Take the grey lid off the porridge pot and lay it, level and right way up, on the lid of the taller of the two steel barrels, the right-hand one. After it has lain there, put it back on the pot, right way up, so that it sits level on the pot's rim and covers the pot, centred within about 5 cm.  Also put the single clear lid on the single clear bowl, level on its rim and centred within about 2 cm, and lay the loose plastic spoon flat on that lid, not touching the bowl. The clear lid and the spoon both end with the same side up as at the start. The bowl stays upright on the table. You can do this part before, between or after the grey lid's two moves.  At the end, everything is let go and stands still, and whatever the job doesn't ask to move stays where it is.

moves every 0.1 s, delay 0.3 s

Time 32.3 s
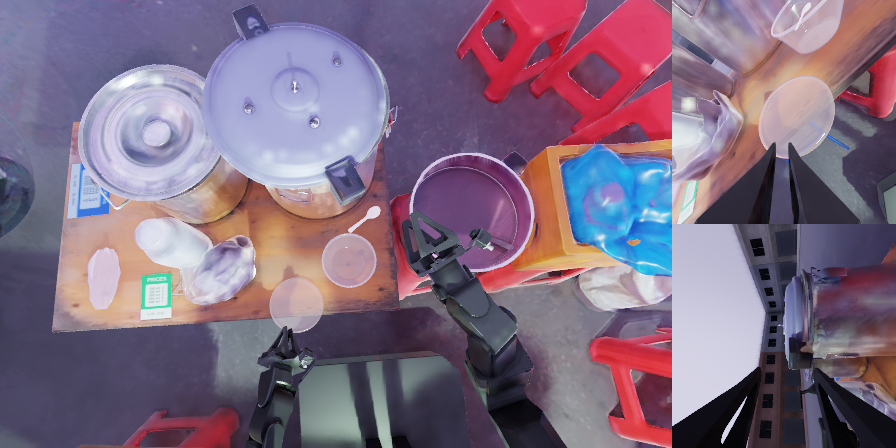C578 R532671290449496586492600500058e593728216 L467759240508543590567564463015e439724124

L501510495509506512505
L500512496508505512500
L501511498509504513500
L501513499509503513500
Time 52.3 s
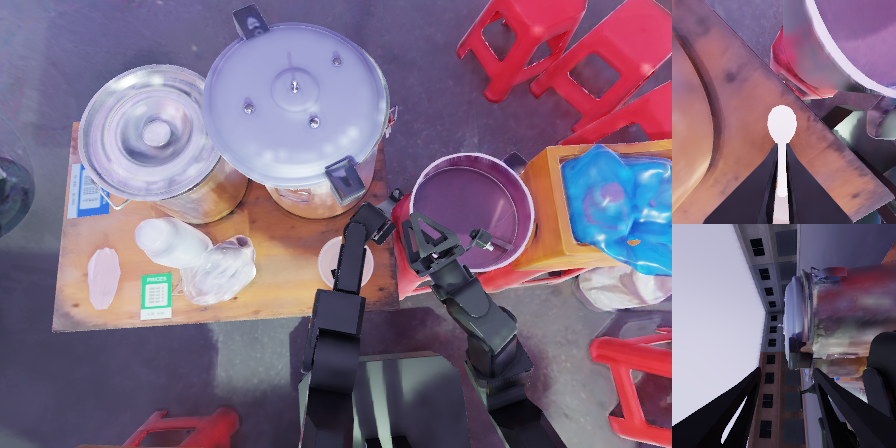C578 R532671290449496586492600500058e593728216 L527758306513598512573498432008e487711228

L478486487505498502493
L474494485503496500493
L472490483504497502493
L466491488507500508493
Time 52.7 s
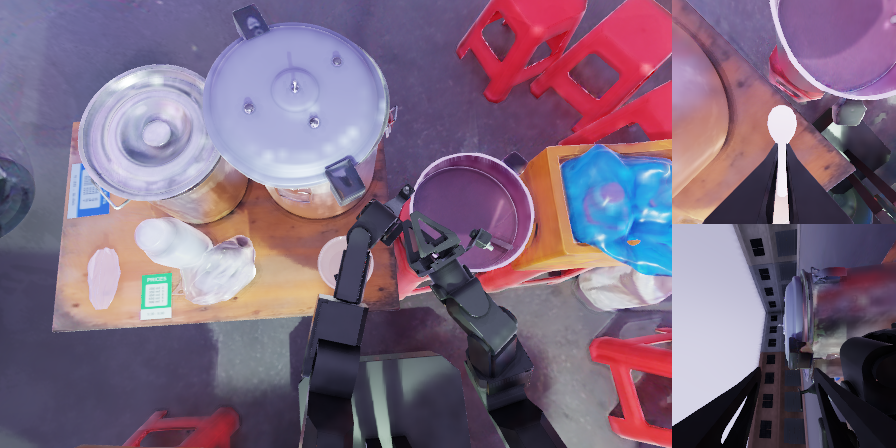C578 R532671290449496586492600500058e593728216 L526747301518597514575496434008e482713225

L479490483504499500493
L485493479e463493490
L482492482504500502493
L484491493503499502493
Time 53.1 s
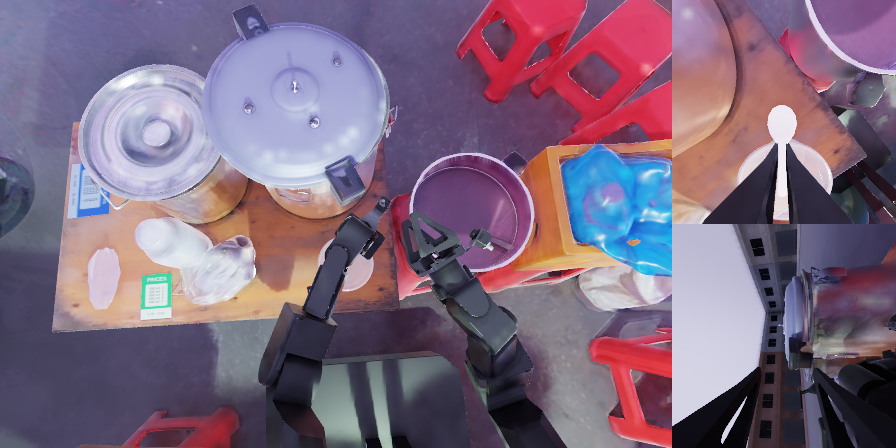C578 R532671290449496586492600500058e593728216 L516747294515598516578498438008e465714222

L494492493e481491498
L494491493502499499493e479487499
L485490495504499502493
L488487499504499500493
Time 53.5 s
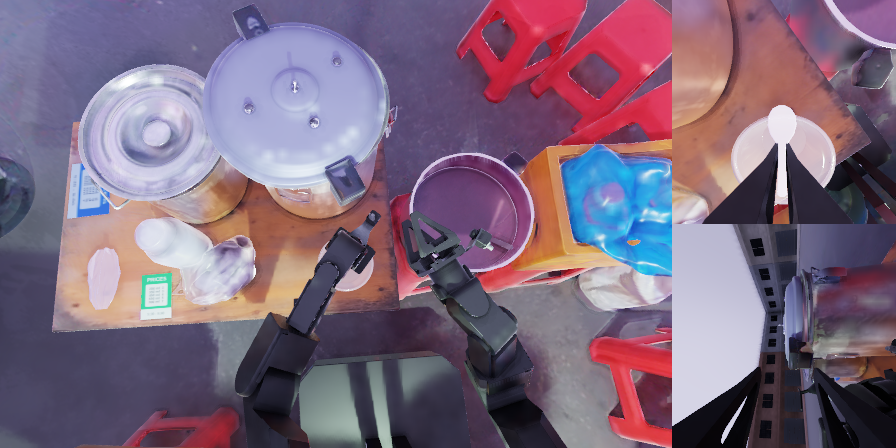C578 R532671290449496586492600500058e593728216 L512749286516598515579497439008e454713217

L495488498503500499493e484486502
L497492497e483483504
L489492499503500502493
L493487502503499500493
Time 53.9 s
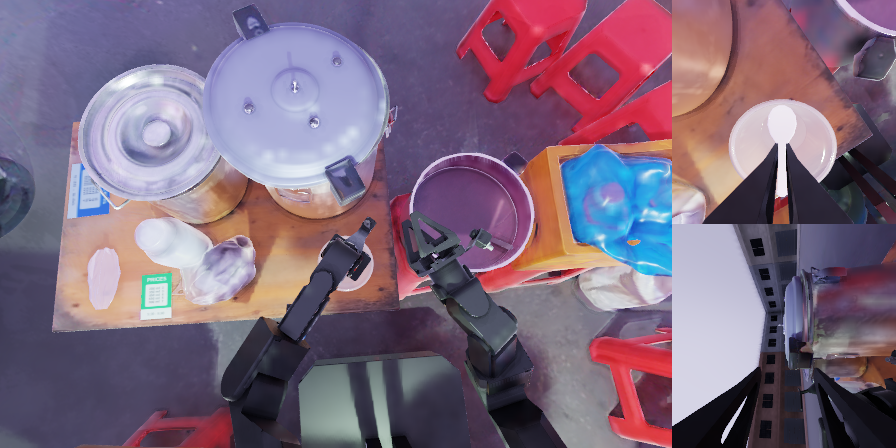C578 R532671290449496586492600500058e593728216 L509748283516597516580497440008e448710216

L497488500e487483504
L497490501e486479507
L492489505503500502493
L498487506
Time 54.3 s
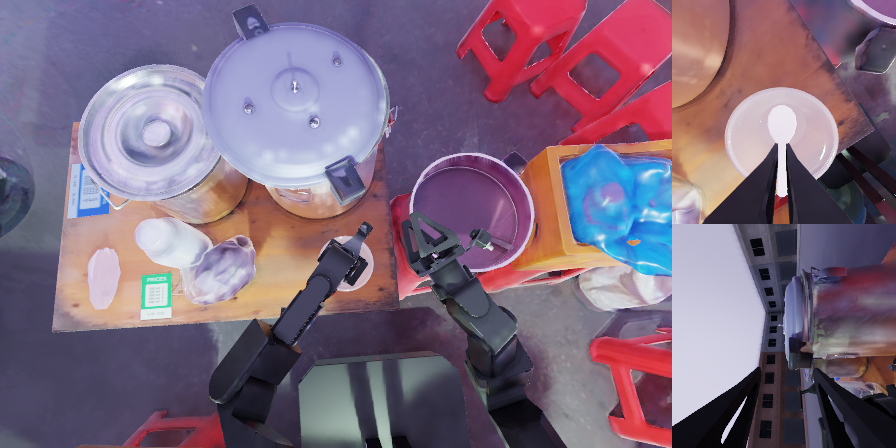C578 R532671290449496586492600500058e593728216 L507749280516597516581496441008e444707216

L503489505
L503489505
L502489505
L502491504
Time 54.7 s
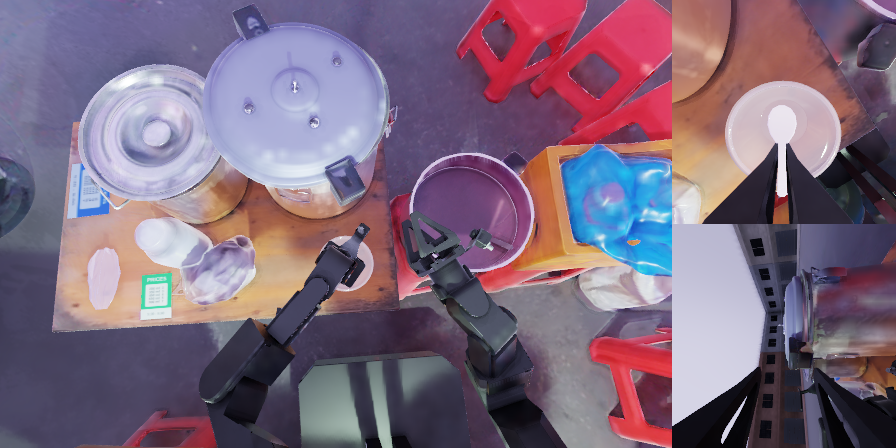C578 R532671290449496586492600500058e593728216 L504749280513598517581499441008e441704217

L501495503
L500498501
hold
hold
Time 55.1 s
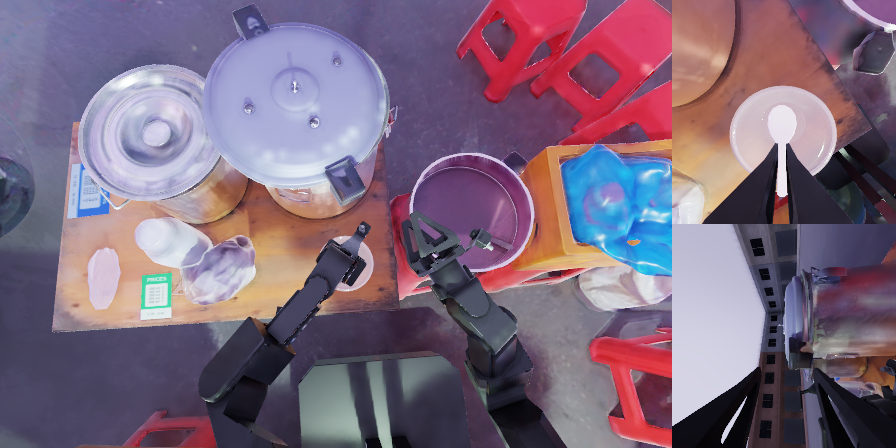C578 R532671290449496586492600500058e593728216 L505747281514597518580499441008e441703217

L500502501
L500506501
L500509501
L499511500e496488506
L499514499e496486508
L490512502500500505493
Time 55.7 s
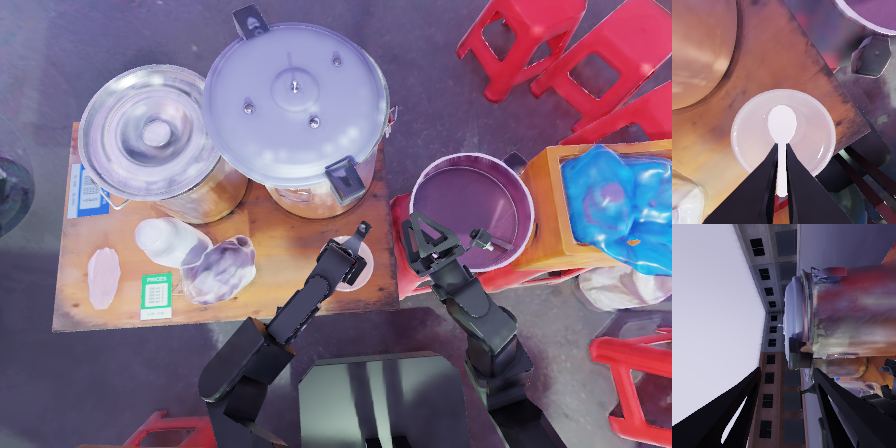C578 R532671290449496586492600500058e593728216 L505746282515597520580500441008e441702218

L490509503
L492508501
L493506501499498501540
L493505501499498501540
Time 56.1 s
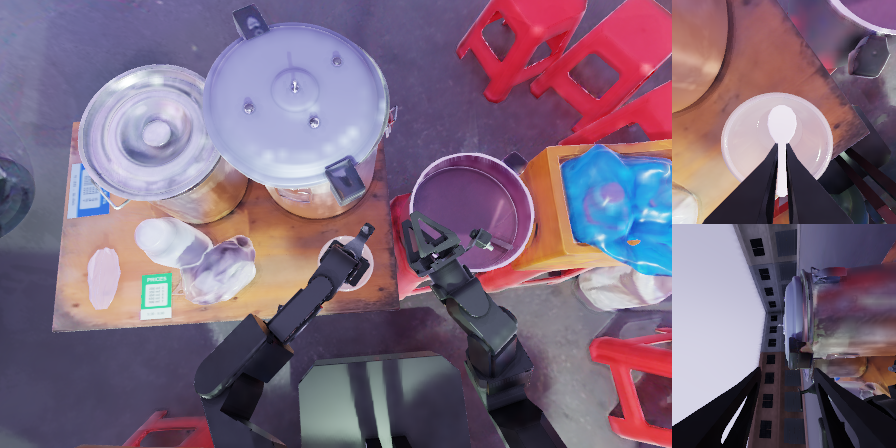C578 R532671290449496586492600500058e593728216 L507749281516597519580499439008e441700220

L493506501499499501531
L493506501499499501511
L494505500
L497503500
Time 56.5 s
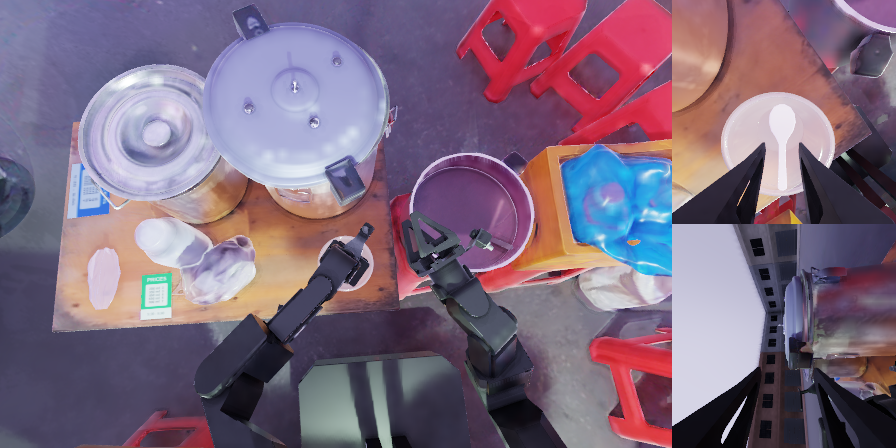C578 R532671290449496586492600500058e593728216 L507749282516597519580499440046e441700220

hold
hold
hold
hold
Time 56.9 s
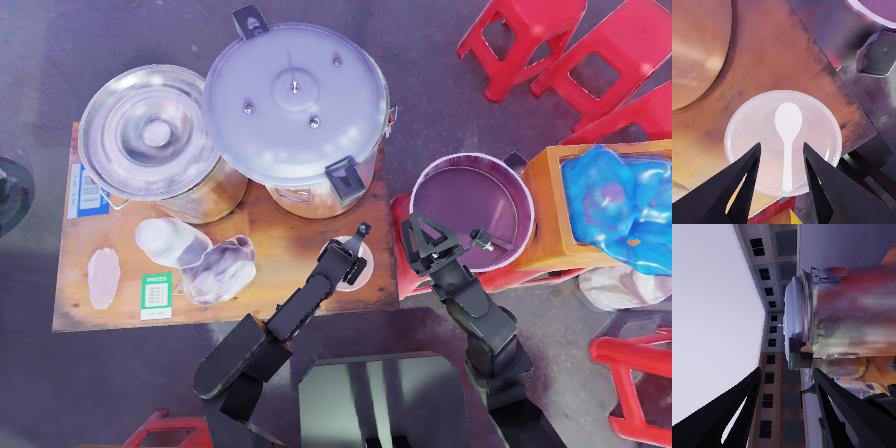C578 R532671290449496586492600500058e593728216 L505750282515597519580499441048e441700219

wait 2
R490501502 L500491499
R480502504 L500482499
R466505505 L496473496503500498500
R460504506 L494462496508501495500e477478495
R472503504 L496472496506502497500e480477499
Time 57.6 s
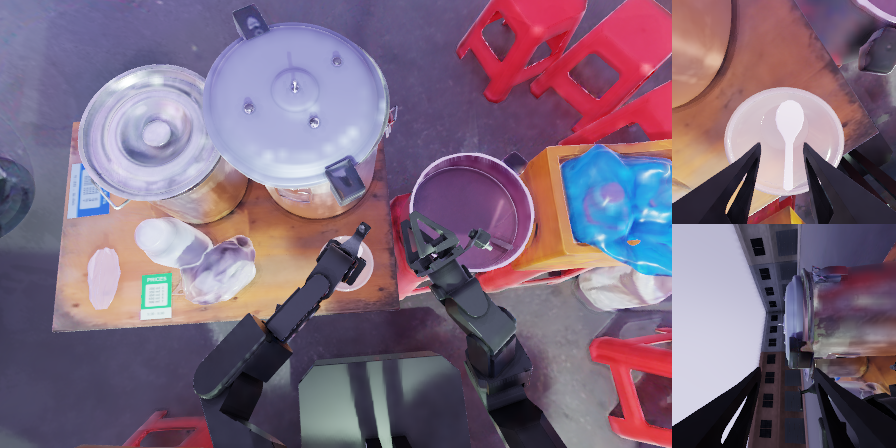C578 R529672290449496586492600500058e591728217 L504750281513598516581499441048e439698219

R475503507 L487482494510503497500
R474501513 L487490487513503492500
R469501518e490485517 L478494477512502491500
R472501521e494483519 L474493479512501491500
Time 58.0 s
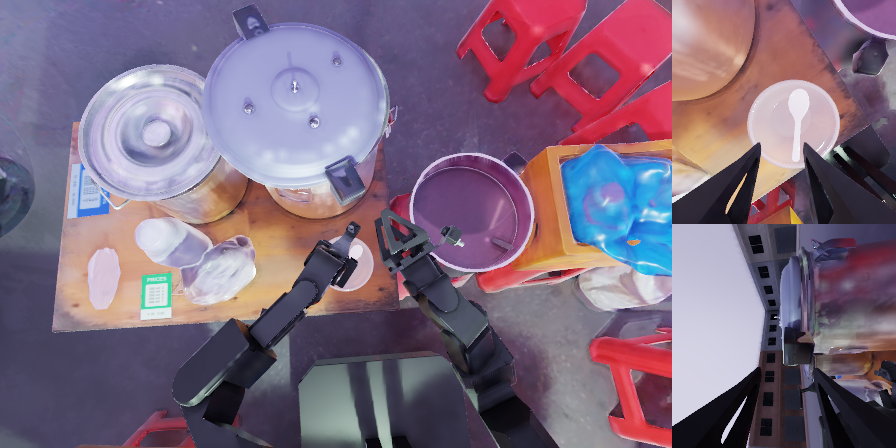C578 R519673293449496586491600500058e585726219 L500740282519594528581501442048e430693214

R485503515 L489491487508501494500
R496506507 L495492488506502494500
R499504501 L497490490509503492500
R499503500 L489494485508501494500
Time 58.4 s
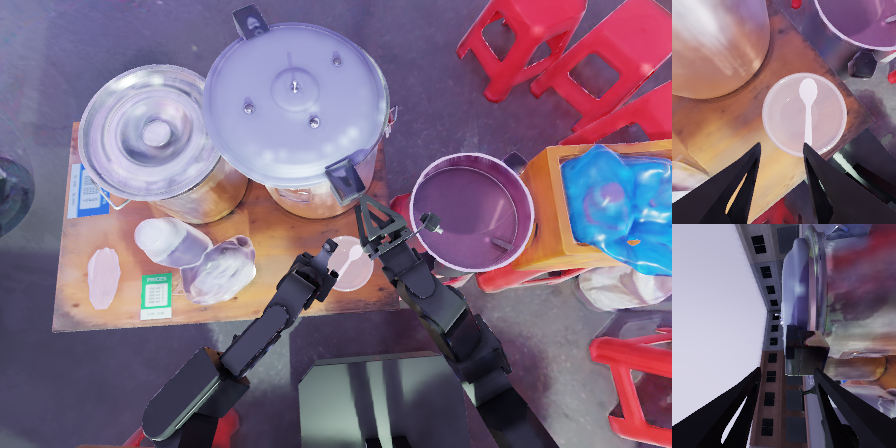C578 R510672299448495586491600500058e582722223 L488739276527587541582501443048e420693202

R499502500e506497504 L489497490504500498500
R499502500e507497504 L498495492503501497500
R500503501 L501492494505502496500
R503500503 L499495491504502496500
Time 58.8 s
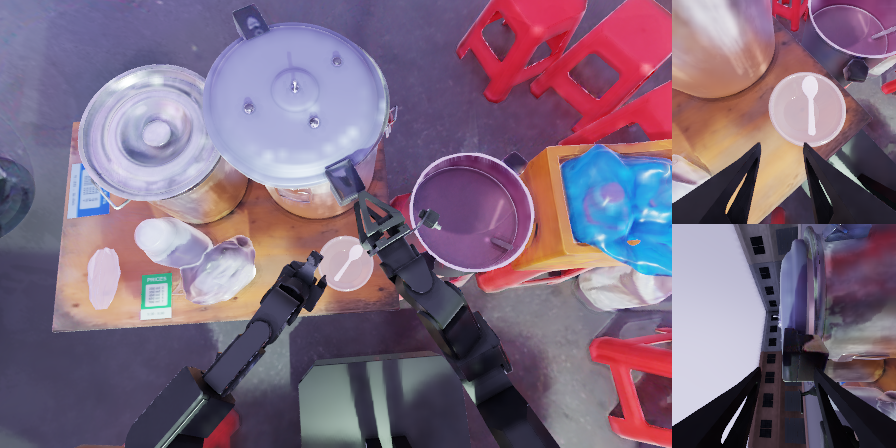C578 R509673299448496586490600499058e582722224 L484738273534580549582500442048e414692194

R502499502 L495496492504501497500
R502498501 L498495493504501497500
L500495493503501497500
L499495493503502497500
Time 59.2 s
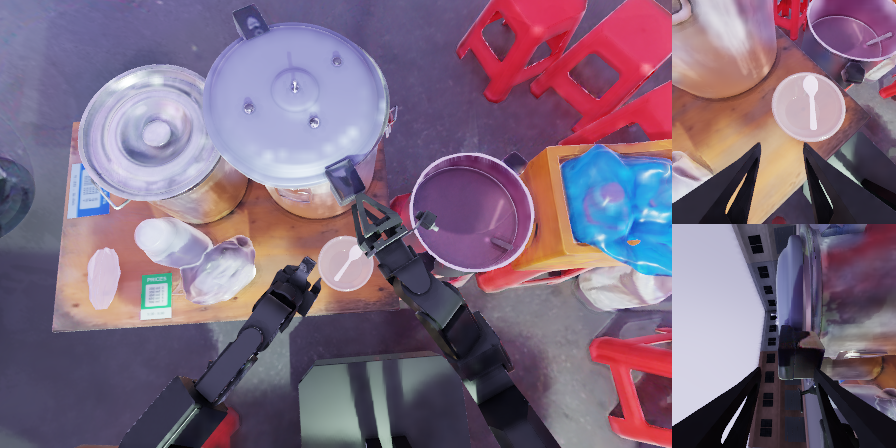C578 R509673299448496585492600499058e583721224 L482737272538575554581500442048e412691190

L500495494503502498500
L501496495
L506496496
L507496497
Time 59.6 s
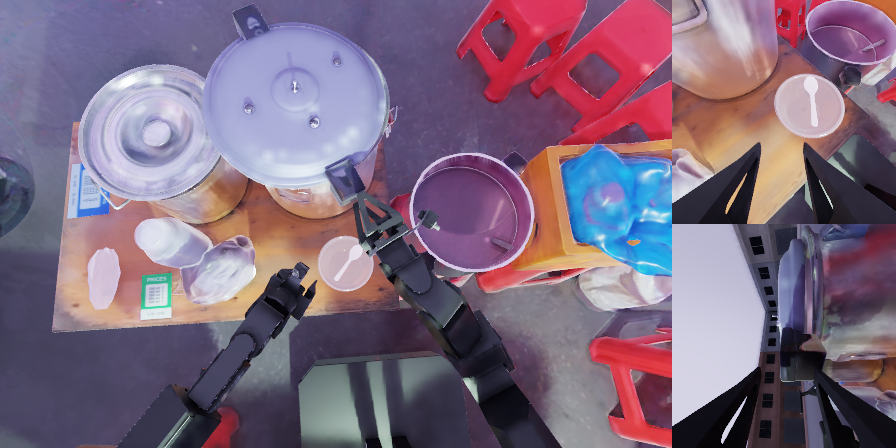C578 R510673300449496586492600500058e583721225 L480736271541572556581500442048e410690187

L507496497
L506496497
L505497498
L503499499
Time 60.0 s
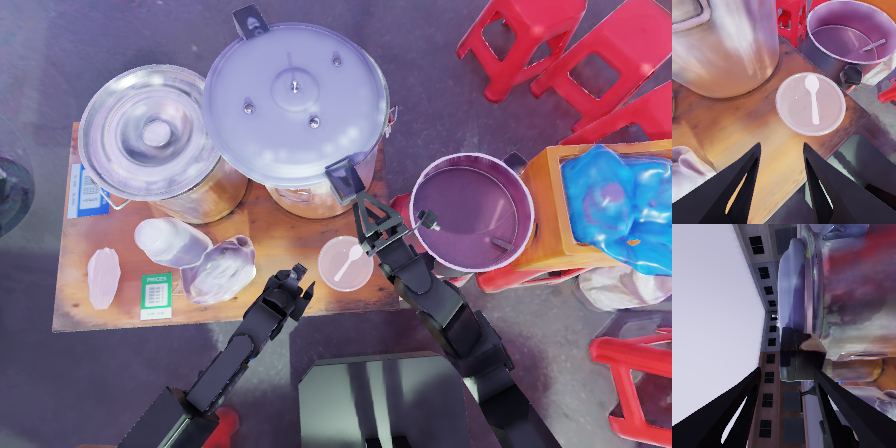C578 R509673299448496586492600499058e583721225 L481736270541572556581500441048e410689186

L502499499
hold
hold
hold
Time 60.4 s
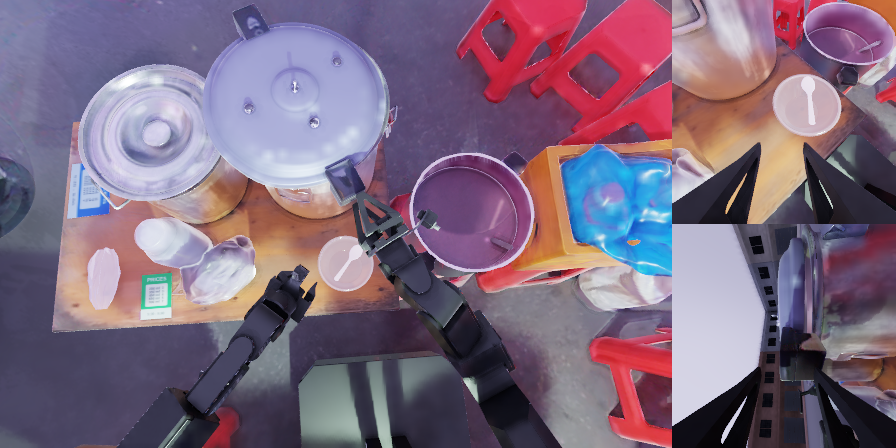C578 R509673299448496585492600499058e583721225 L482736270542571556580500440048e410690186

hold
R491500510500502500500
R484499519500504500500
R483502516499503499500
R481501511
R484501512
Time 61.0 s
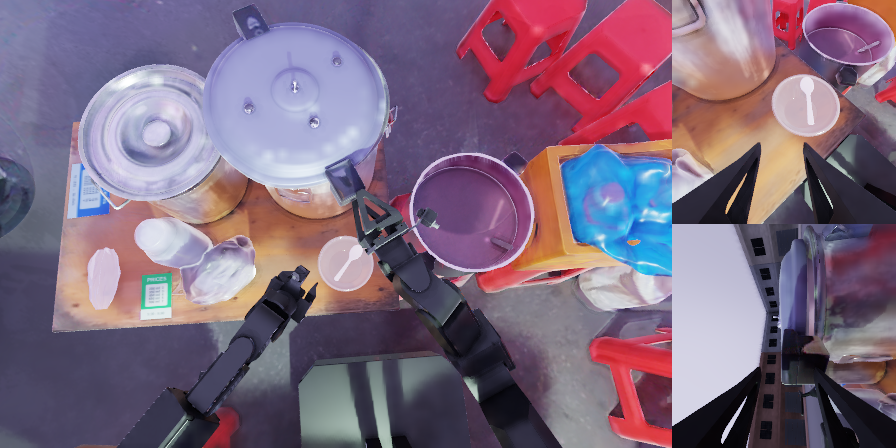C578 R509673304451496587492600500058e583720226 L482735270542571556580500440048e410690186

R486500514e494488510
R487500509e496489509
R488501507
R492503507
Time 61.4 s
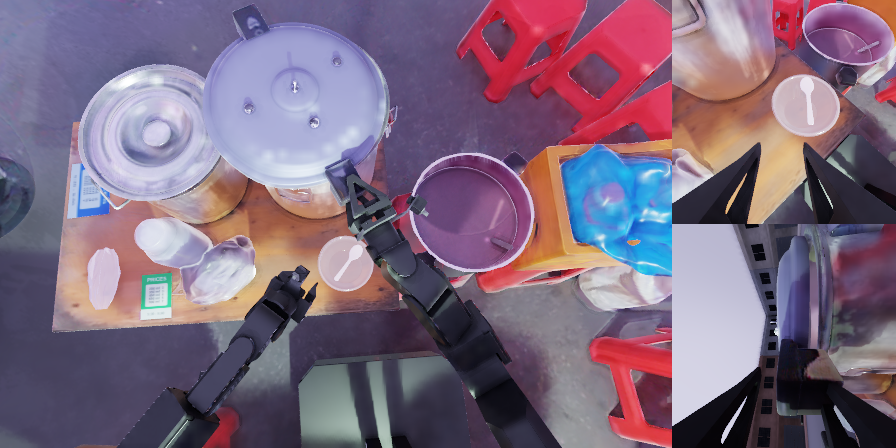C578 R504673309453496588492600501058e580716229 L482735270542571556580500440048e410690186

R492503506
R492500505
R490499505
R489498504
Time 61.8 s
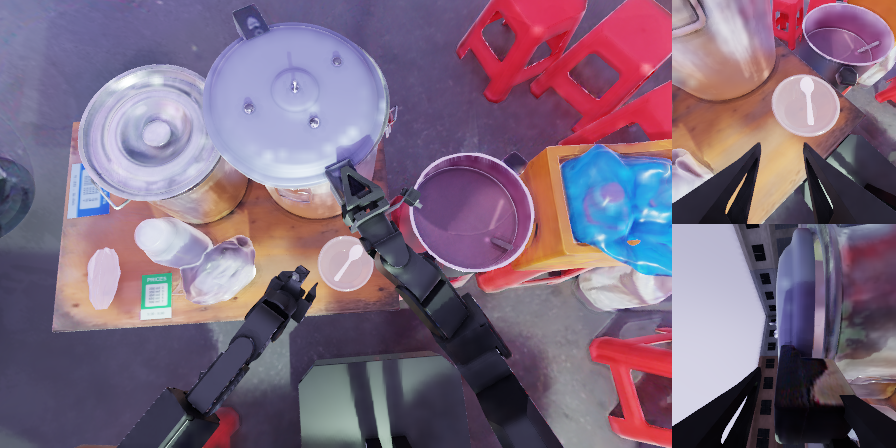C578 R503673312453496588493600500058e579713232 L482735270542571556580500440048e410690186

R489499501
R491499498
R492498497e497497502
R492498497e497497502
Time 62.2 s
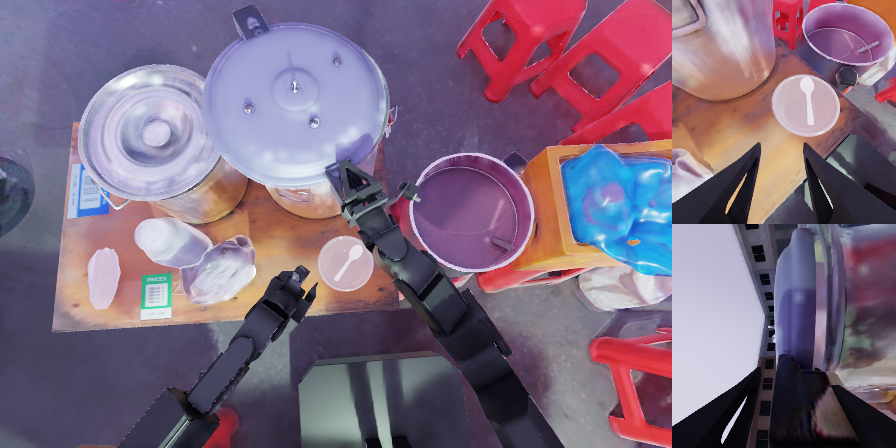C578 R502673315453497588493600500058e579711233 L482735270542571556580500440048e410690186

R494499498
R497500500
R498501500
R498500499
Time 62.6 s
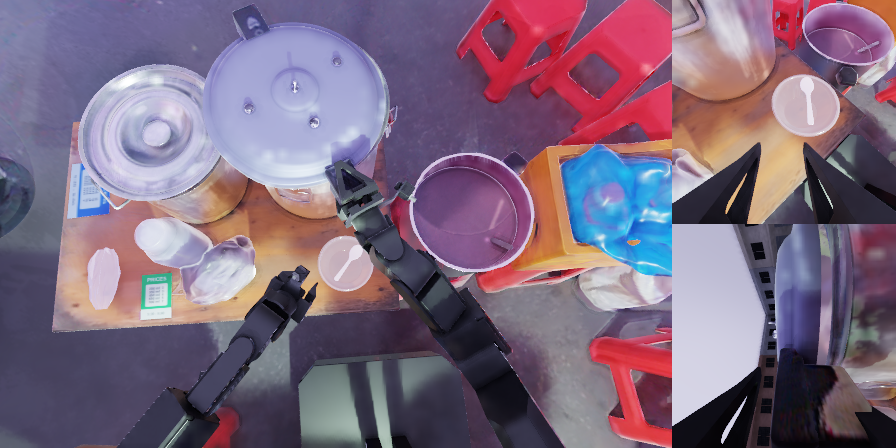C578 R500672314451496587492600500058e579711234 L482735270542571556580500440048e410690186

R497500498
R497500498
R498499499
R499500500
hold
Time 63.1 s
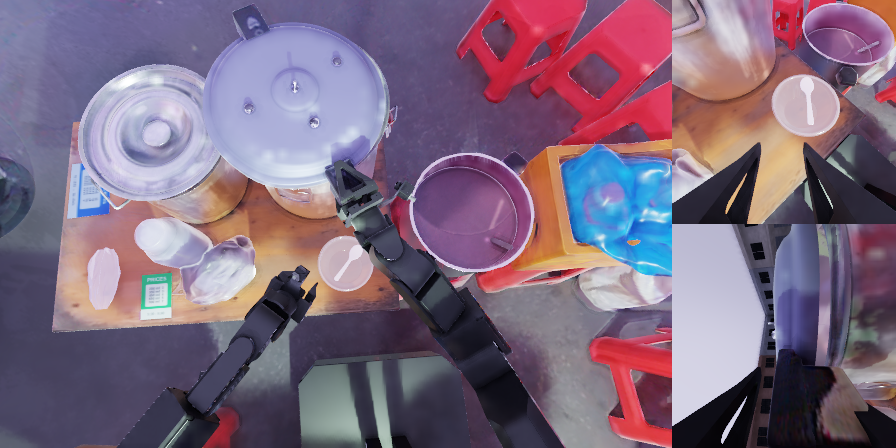C578 R500673314451496587492600500058e578711234 L482735270542571556580500440048e410690186

hold
R500500500500501500460
R500500500500501500460
R499500499500500500460
R500496499501500500472
